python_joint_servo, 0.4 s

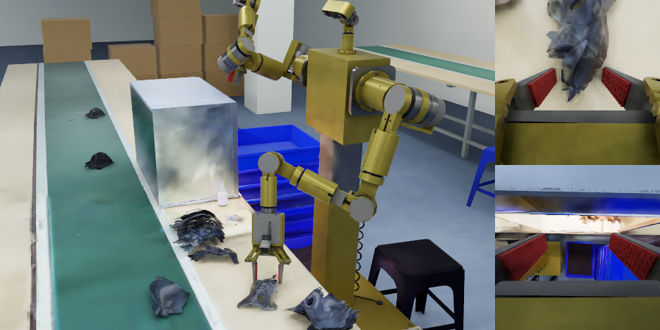R joints -157 -108 -38 -108 70 -126 80, 265 -497 412, 32 2 -95, 3 -100 -1, 83. L joints -109 -85 128 -99 3 116 -90, 467 421 10, 11 29 -95, 83 -56 -7, 68. Camera 990 1676 870, -32 -88 -34, -94 34 0
right.servo_j([-2.733, -1.880, -0.661, -1.890, 1.221, -2.196, 1.393])
right.gripper.move(0.083)
left.servo_j([-1.903, -1.490, 2.240, -1.730, 0.045, 2.024, -1.564])
left.gripper.move(0.068)

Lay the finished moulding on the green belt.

left.servo_j([-1.881, -1.487, 2.238, -1.754, 0.061, 2.015, -1.578])
